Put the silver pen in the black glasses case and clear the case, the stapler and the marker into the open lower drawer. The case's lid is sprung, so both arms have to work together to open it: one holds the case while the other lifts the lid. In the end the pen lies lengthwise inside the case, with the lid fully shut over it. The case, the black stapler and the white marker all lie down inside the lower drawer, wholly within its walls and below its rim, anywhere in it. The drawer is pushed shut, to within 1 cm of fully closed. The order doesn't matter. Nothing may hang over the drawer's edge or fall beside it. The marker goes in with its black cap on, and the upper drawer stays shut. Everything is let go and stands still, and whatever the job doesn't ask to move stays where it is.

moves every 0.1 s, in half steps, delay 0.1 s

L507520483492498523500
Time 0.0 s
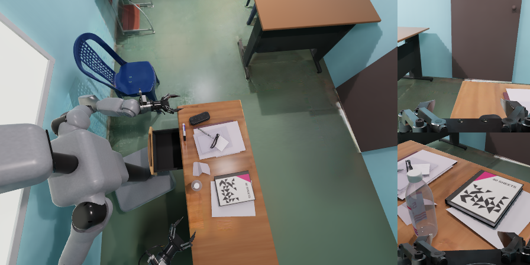C573 R491731199553559561576500434088e363701143 L479729368593525526527499404089e328740370

L514542467485494547500
L525524454484496550500e651402622
L521536463488496557500e663380611
L521540463488496561500e674400572
L522538465488494561500e672394547
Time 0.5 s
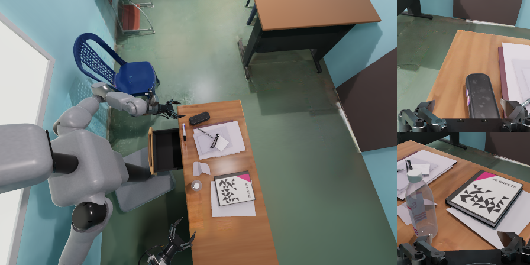C573 R491731199553559561576500434088e363701143 L482741359574564522532496405089e353728384

L527530467489496554500e648360542
L527524478491496546500
L516516500496494530500
L512506505499496514500e537438505
L504506503501498506500e514468504
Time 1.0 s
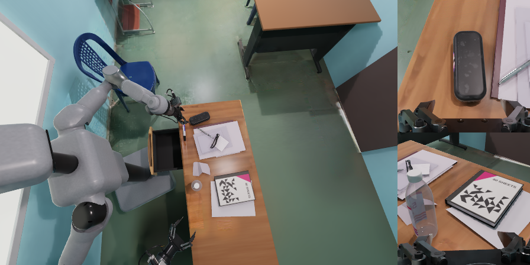C573 R491731199553559561576500434088e363701143 L486750351542589515536499407089e383702392

L502500504
hold
hold
hold
R519474540504492498492 L534526509500500500492
R537446580507484496492 L566554516500498500492
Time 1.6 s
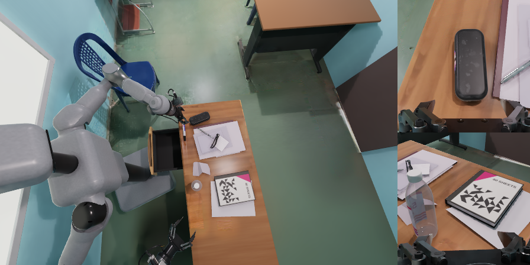C573 R492730200552558562576501435087e365701142 L488750352541590516536500407088e385699392

R546432600510480492494e593468461 L572574520499496503493e544502480
R547434595510482492500e594452464 L571572521e545490482
R539448593506482494500 L555556525
R534450595508482493500 L539548517
R513470607509480495500e579464486 L524542510e518484495
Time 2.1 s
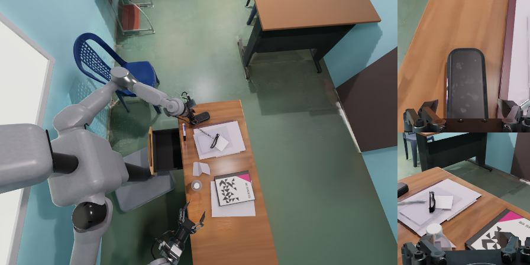C573 R502715225544550574586500449080e388695135 L505765356541590517538500407081e394699387

R496490614509480495500e568458490 L513538507e513472500
R478510619507480496500 L506518511
R470514624509480495500 L503510505
R468514625509480495500 L503504501500500500470
R468514625509480495500 L502502499500500500470e506466503
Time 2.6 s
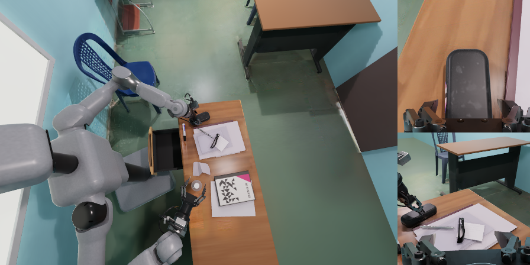C573 R501713254533542585593499464080e407688134 L508771357540590517538500407076e397697387

R464518622509480495500 L500498500500500500479e506458503
R461522617507480496500 L498494505503500501488
R453536610508480498500 L499468503500504500487
R445546603508480498500 L499444498499510498487
R437558598507480496500 L489432504501528493490e458444527
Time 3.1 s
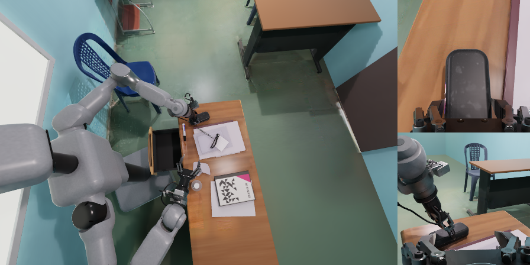C573 R492719285520533592598496480080e432681140 L507768357540590516536500407063e396689388

R437558598506480494500 L475438504500546491490e434422538
R438560595505480497500 L450458516504558491490
R443558595507480496500 L437472514504566491490
R444560594507480496500 L425480516505568493490e412384514
R444560594506482494500 L422480520505570493490e409430513
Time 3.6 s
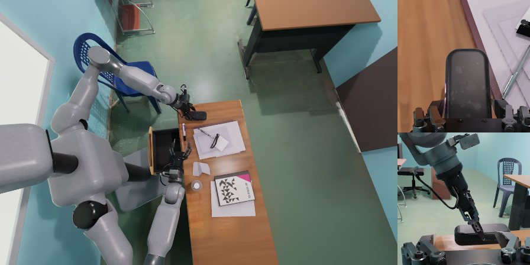C573 R477732310504524597600492498080e458677157 L499756356551586493488499401063e380668395

R444558594508482493500 L421478518503570494490
R443558595509480495500 L425478516502570492490
R456548579504484495500 L431478515501568490490
R468538563504490495500 L434478520502564492490e459480500
R487518534504496498500e524498556 L437478518502564492490e474486498
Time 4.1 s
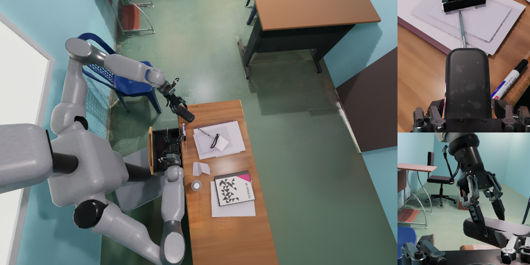C573 R463745333490518598598487513080e477683182 L479751357543582463430505429063e363659397

R498510508e515480531 L438476520501564490490
R506502499 L441478521501562490490
R503502501 L444480519502560492490
L460484515502544495490
L478490510502528495490
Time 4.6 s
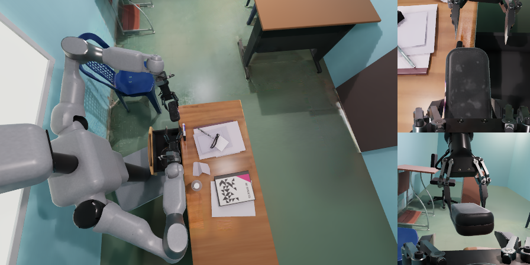C573 R462747336488518598598486514080e480682189 L461745360522580444403512480063e360658397

Re504484511 L490496503501512497490
Re504484511
hold
hold
hold
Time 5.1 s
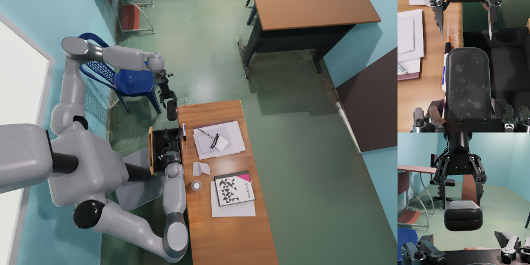C573 R462746336488518598598486514080e480681190 L459745361518580443402514488063e360658397

hold
hold
hold
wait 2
R497506536
R492512573499500498500
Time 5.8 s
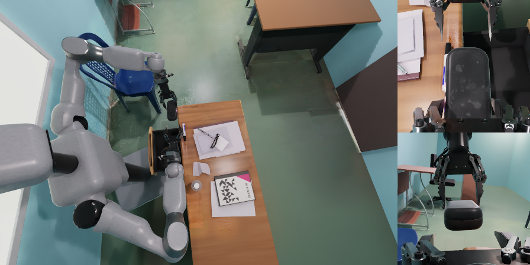C573 R462747338489518598598486513080e481681194 L459745361518580443402514488063e360658397

R489512579
R495512566
R500510541e510496552
R500504521e505486534
R501502506497500499470
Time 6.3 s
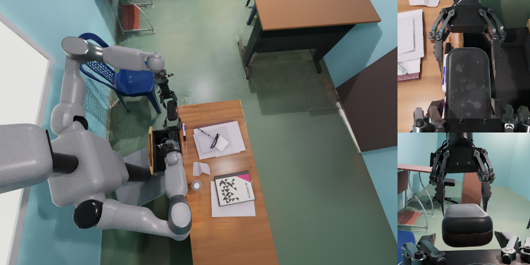C573 R460749352489518598598486514080e485683208 L459745361518580443402514488063e360658397

R501502502497500499470
R498502501500500500479
R498502501500500500487
R497504499500502516487e500498504 L500498500500500496490
R496508497497504531487e501504502 L500496500500500491490
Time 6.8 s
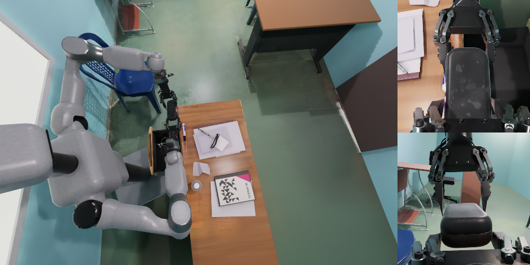C573 R461750353489519598598488513063e485682209 L459745361519580443402514488063e359658397

R494514497495508549490 L498494501501498486490
R491516496493512563490 L498494501503498480490
R485518494494514569490 L496494500503498480490
R484516495494514569490 L495494498501496481490
R484514495494512572490e497520495 L495494498501496481490
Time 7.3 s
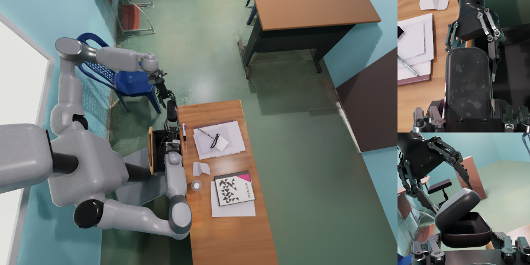C573 R458753352489518598592540503063e484688207 L459744361531577445405528486063e350661398

R484512495494512572490e497512499 L496494497500496479490
R484510495495512562490 L496494500501498481490
R482508496495512557490 L495496498502498483490
R489504497496508539490e500498504 L496496497500498488490
R496502497499504519490e507476517 L496496497
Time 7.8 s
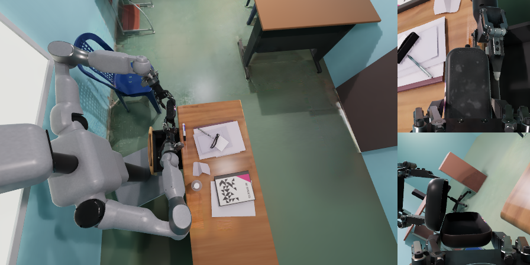C573 R453754352489516598554584492063e483694205 L458743361544572447411543484064e338666397

R502502499 L500498500501500497514
R504502498 L502498499501500497514
Re504482511 L500498500501500497512
Re504482511
R498496501
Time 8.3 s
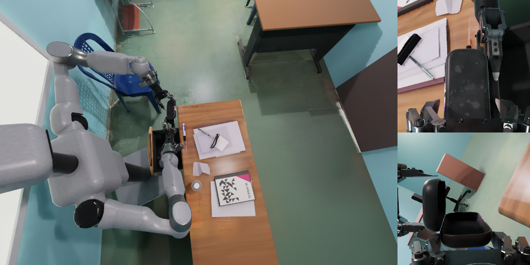C573 R453755351490517598549587491063e484690208 L458742361546571447412545484076e336666397

hold
hold
hold
hold
L492470507
L484440513499498503500
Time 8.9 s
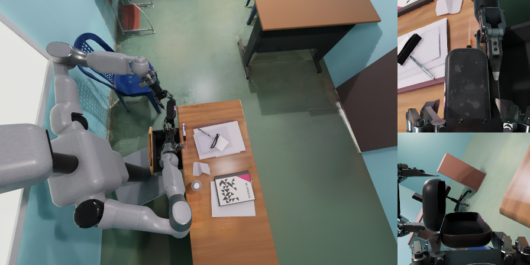C573 R453754351490516598549586491063e484689209 L457742361546571447412545484076e337666397

R500500500499500498490e504476520 L520424498499486507500
R501500502500500496490e506470524 L554426477500478512500
R505498502501494477490 L584452454497470520500
R512500500503492460490 L602480449496460525500
R520494503504492445490 L605516442497458529460e632460496
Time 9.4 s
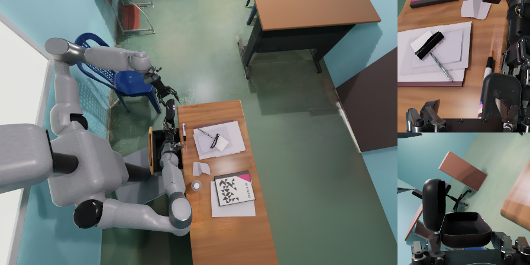C573 R454754351489517598559581493063e485685212 L469728357547576455413532463076e345659396

R520492503505490438490 L602538440497458529460e641476487
R520490503507488437490 L594554435493458529470
R520490503506488435490e500470516 L588562440496458530489
R517488502504488436490e500478504 L574582453497462527500
R518482504507488437490 L564596458496464525500e624492448
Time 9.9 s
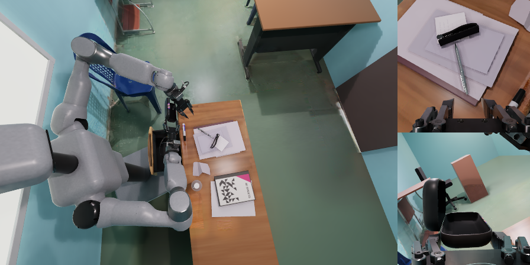C573 R457753352489518598593537504063e486676218 L495739343541586470429509430037e379653392

R511482503505490447490 L547596470496474518500e600492450
R508488502504492457490e499492494 L537584484501486511500
R504494498502494474490e501518472 L520548496500494504500
R505498497501498493490 L504520498e521482480
Le509472484
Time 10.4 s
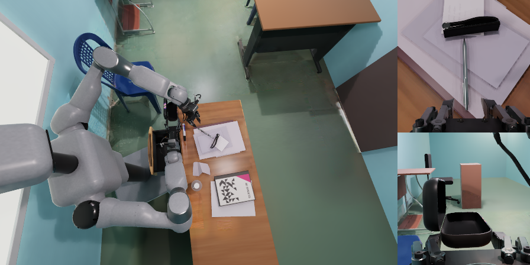C573 R460751353489519598599500511063e485674218 L505757336536590474441500419037e399655383

Re501502497
Re501502497
hold
hold
hold
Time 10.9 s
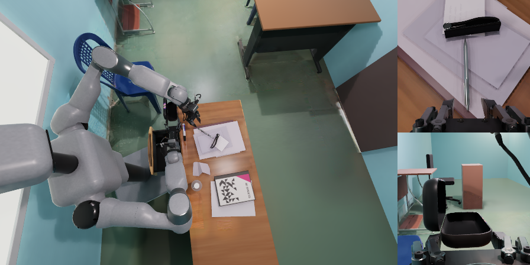C573 R460750353488518598599499512063e485674217 L505757337536590474441500419037e400652381

hold
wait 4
L524526482500498500488
L547552465500498500488
L548564458499500503491e572522452
L545558469e563514449
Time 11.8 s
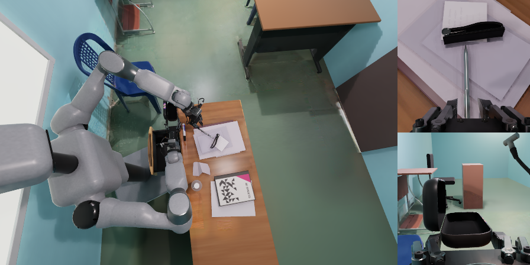C573 R460751353488519598599499512063e485674217 L511763332536590474442500419026e406655378

L532546487
L517542493
L508526498
L504514498e513488482
L503506501500500500475e512480480
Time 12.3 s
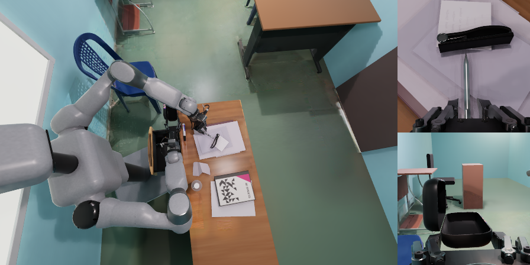C573 R460750353488519598599499512063e485674217 L517772328535590474442499419025e416659371

L500504504502500499475
L498500505502500499486
L496494502500500500494
L497464504500500500494e495466491
L497436504500502500494e487448489
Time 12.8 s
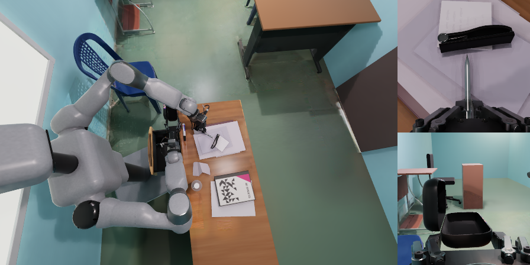C573 R460750353488519598599499512063e485674217 L517771328535590474442499419007e416655369

L485414519500514500494
L464414531496524502494
L443428563496532500494
L427440574493542499494
L414450584494542501494
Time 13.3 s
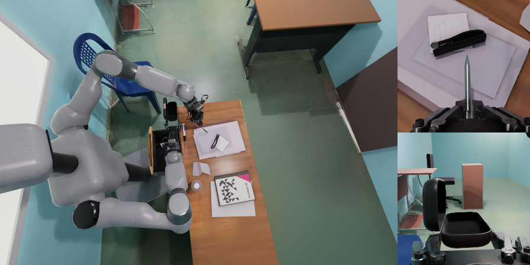C573 R460750353488519598599499512063e485674217 L507752334528589463425496434007e407643371

L416450585494542501494
L419450581494542501494
L420452583494540501494
L413466570494540501494
L407480562494540501494
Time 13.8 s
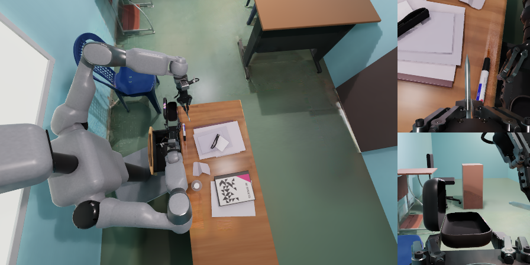C573 R460750353488519598599499512063e485674217 L483740353507586450405491471007e395641379

L404500541494532501494e452514533
L411514526496522500494e445510532
L438514504496512502494
L466512496
L485506497
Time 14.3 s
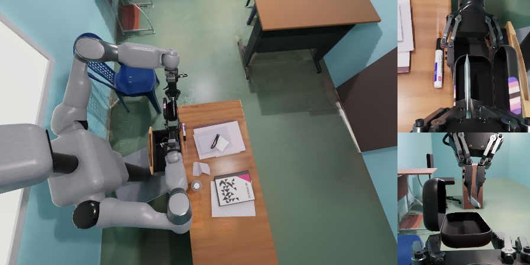C573 R460750353488519598599499512063e485674217 L463740361495584446401489492007e385643385

L493502499
hold
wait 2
L500518496
L501536493
L497542490
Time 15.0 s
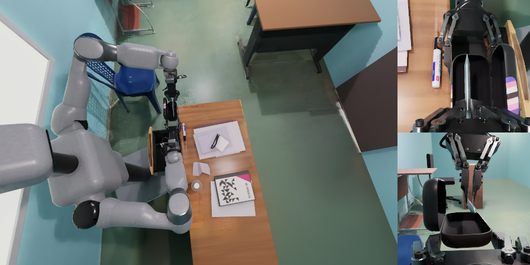C573 R460750353488519598599499512063e485674217 L462743361496584447401490492007e384643386

L495536491
L497520495
L498510496
L499506498500500500514e509490491
L499504498500500500514e510488490
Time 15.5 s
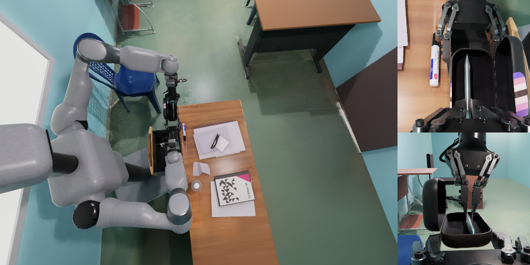C573 R460750353488519598599499512063e485674217 L462748359495584446401490492008e386645386

L498502501501500502511
hold
hold
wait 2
L499454510
L496408518502500499500
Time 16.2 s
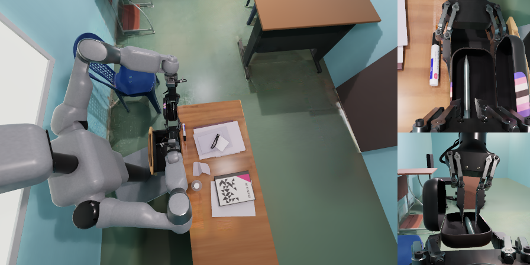C573 R460750353488519598599499512063e485674217 L461747359494584446401488492019e386642385

L493390520505500493500
L480398509506500490500
L447428490509500491500
L422452479510500492500
L409494468508500493500
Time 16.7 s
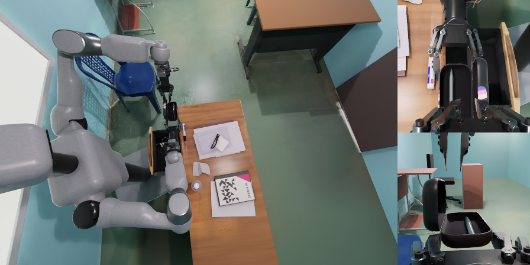C573 R460750353488519598599499512063e485674217 L454726361499587451401494491019e371633384

L412524464509500491500
L438544466506500494500
L470548471
L515528490
L544506501
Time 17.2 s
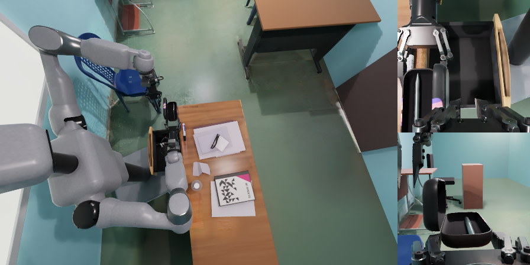C573 R460750353488519598599499512063e485674217 L440733355504590456400500490019e355631385

L567500509
L569508510
L559520511502500499500
L549528514504500500500
L531522519507500501521
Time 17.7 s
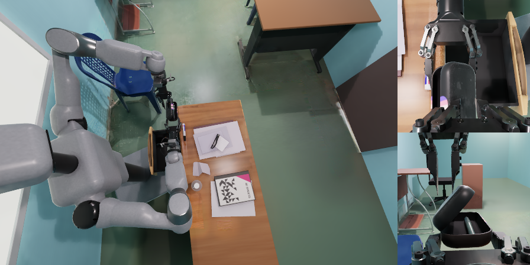C573 R460751353488519598599499512063e485674217 L454736357504590457400500491019e369632384

L521514522510500501521
L518512520509500500540
L513518516509500500540
L507528508504500500530
L504536498503500501513
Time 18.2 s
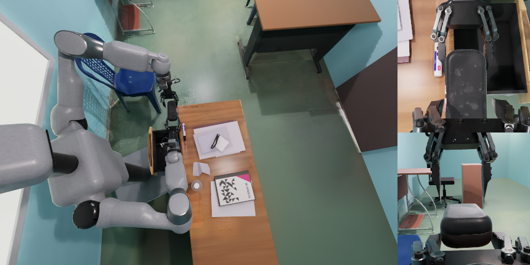C573 R460751353488519598599499512063e485674217 L459740361504593464400500491070e376632382

L498540496
L496536493
L497524495
L498514496
L499506498500500500471
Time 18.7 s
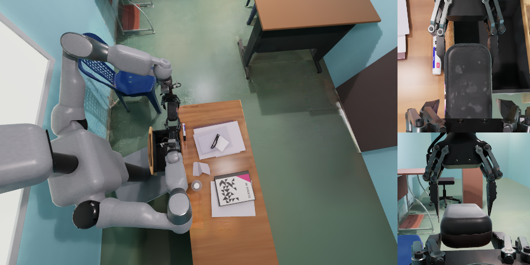C573 R460751353488519598599499512063e485674217 L460748360503593464400500491077e379634383

L498504501500500500471
L498502501500500500479
L498502501500500500485
L498502501500500500485
L498502501500500500485
R500498500500500500517
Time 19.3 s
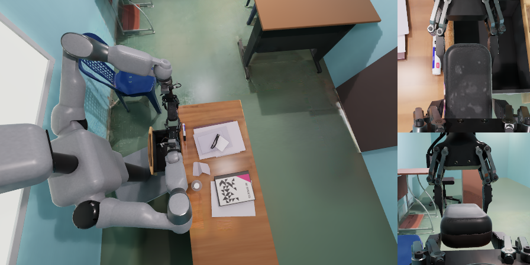C573 R460751353488519598599499512063e485674216 L460748360503593464400500491064e379634383

R499498498500500500517
R503496476500500500514e498516458
R507494455e494516430 L501500497
R526488431492506502500 L483514482503500501490
R538476420484510504500 L466526466504498500490
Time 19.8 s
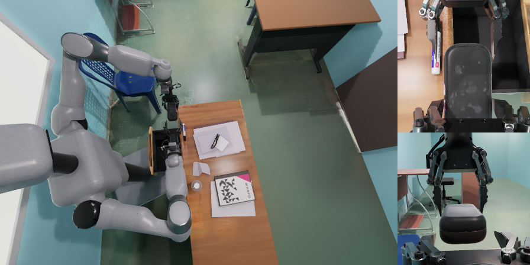C573 R462749346489519597599500511080e484674207 L459749360503594465400500491064e379634383

R576464427471518505500 L437544439505498502490
R596460438458524507500e461420416 L418558422508500502490
R606450449456526508500e461424437 L413566411509502504490
R607452450456526508500 L416570414509500504490e499512507
R608476443455526506500 L437586423509500504490e533532510
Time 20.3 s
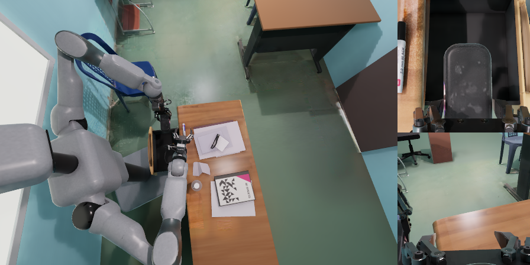C573 R483742329504551586599508491080e477657189 L444763344504596473401501488064e377633383

R610498438455528506500 L456602424508500502490
R607528428452530508470 L473616430509502504490
R607540421452530508470 L479622432507502505490
R605544417456526508479 L485622440e595596494
R604544420460524506495 L487622443e582604492
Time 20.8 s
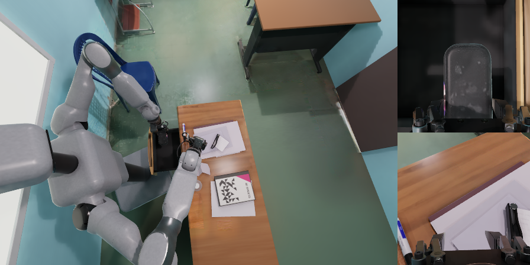C573 R507746311515583554593506465053e474644193 L437791328503598481401501487064e394647382

R586536437476516502500e497466554 L491624459
R565528453489508501500e494468540 L493626470
R536514466494506501500 L496628489
R520502487 L497626495
Re489470526 L498602501
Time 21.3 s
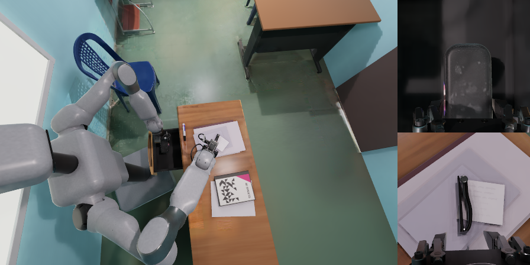C573 R523752299517590539589502455050e473638203 L436822320503598481401500487064e410672379

Re485462535 L498578501
R503500494 L503546501
R502502492 L501524502
Re487472530 L503510501502500499514
Re484464541 L503506501502500499513
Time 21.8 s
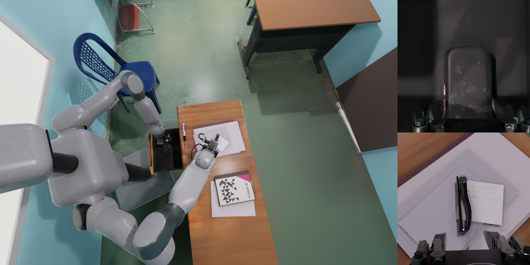C573 R523752299517591539589502455050e472634206 L435836320502598481401500487064e413685377

R502498499 L502504499500500500511
hold
hold
hold
hold
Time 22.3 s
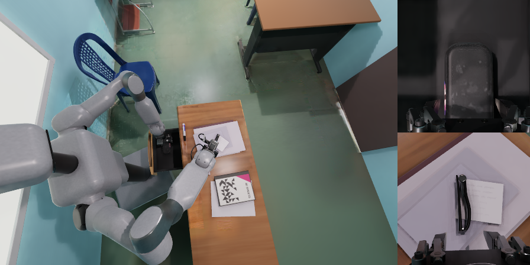C573 R523753299518591538589502455050e470631210 L436837321503598481401500487075e413685376

hold
hold
hold
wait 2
R515530524500498500493 L500454500
R531562549500498500493 L500410500
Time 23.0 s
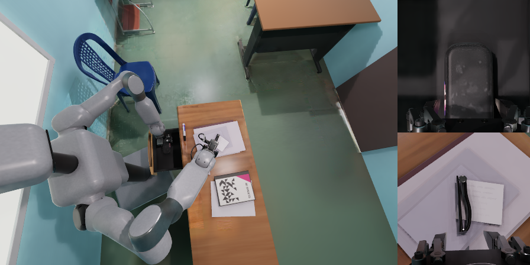C573 R524753300518590539589502455049e471631213 L435835320502598481401500487075e413683377

R531574549500498500495 L514388501
R529562541 L518390499
R522546527e513528550 L526388502
R512536518e506520540 L531386503
R508522507 L537386505501500497467
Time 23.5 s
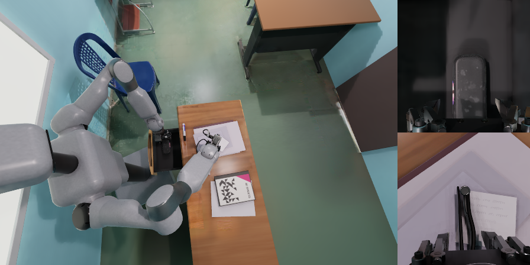C573 R529768310517590539590502456044e477641226 L438809321501598481401499487075e407663379

R505514502 L536388508501502497467
R501506502500500500466 L541392521501502497476
R500502500500500500466 L545396532501502497493
R497496499500500500477 L549402548
R496488497498500501488 L554406557
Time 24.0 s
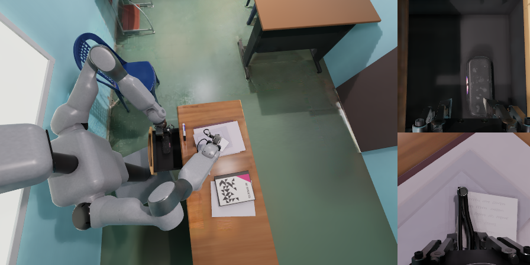C573 R530770311517590539590502456022e477642227 L446783325500598481401498489043e398644379

R485458493498500501488 L557408562501500497500
R475432491500500500488 L557412562
R440440482 L576426552503500496500
R408462477502502499490 L590440540
R374490473 L598456524501502497500e536514487
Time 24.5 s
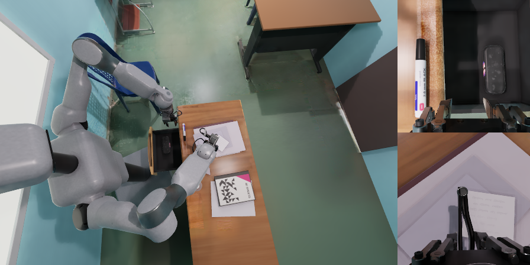C573 R523759308518590539589501455022e472633222 L461762337500598481400499490043e392635377

R361500471e470460466 L598468517e545524487
R356504469499500503490e473468467 L570484507
R359504468 L541490505
R359508472 L515498503
R360510474 L505500502
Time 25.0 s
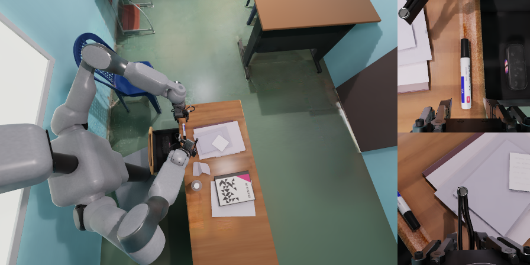C573 R490758301519590539588501453022e466625214 L477756340501598481400500491043e400637373

R367532482498500501490e513514507
R374552491e531536536
R387578498
R406590503
R441586505
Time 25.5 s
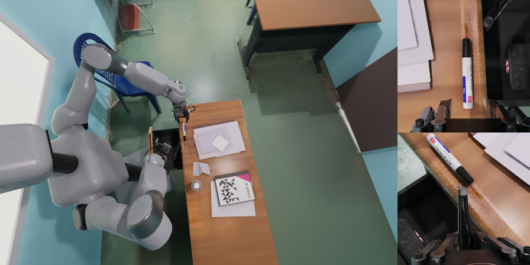C573 R462770298520590538588501452022e470630220 L477756340501598481400500491043e401638373

R466576505e540582540
R493540504e527554508
R495512503
R501496506
R502498504
